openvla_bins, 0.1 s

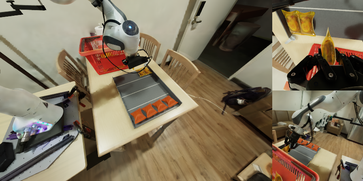R -42 -225 685, -5 11 99, -89 44 -10, 39. Camera 575, -1 -61 -80

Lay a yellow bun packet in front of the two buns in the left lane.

128 128 127 128 129 128 113
